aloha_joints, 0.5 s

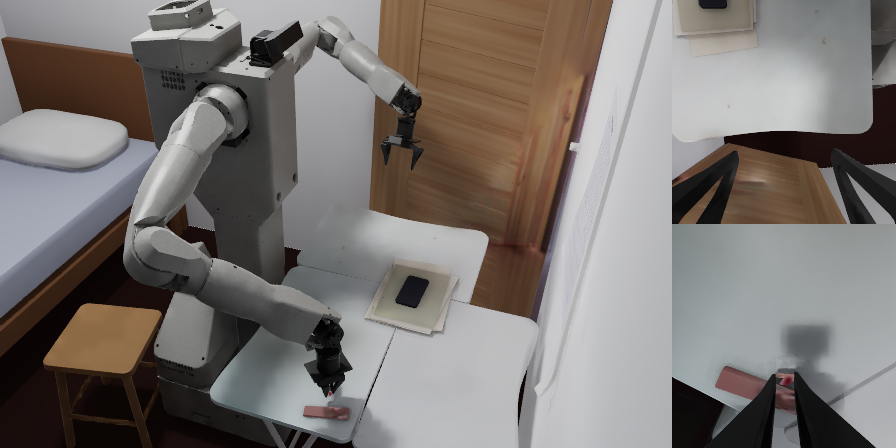R joints -46 -76 79 95 28 19 56, 455 -475 32, 1 0 -100, 70 71 0, 18. L joints 51 91 -69 -120 19 17 65, 389 366 235, -2 -34 -94, -100 6 0, 89. Camera 860 -1506 1301, -29 77 -56, 94 35 0
[0.887, 1.594, -1.203, -2.087, 0.329, 0.304, 1.132, 0.99, -0.797, -1.335, 1.387, 1.660, 0.483, 0.334, 0.969, 0.20]

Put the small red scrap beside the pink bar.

[0.887, 1.594, -1.203, -2.087, 0.329, 0.304, 1.132, 1.00, -0.728, -1.307, 1.332, 1.634, 0.512, 0.346, 0.954, 0.00]
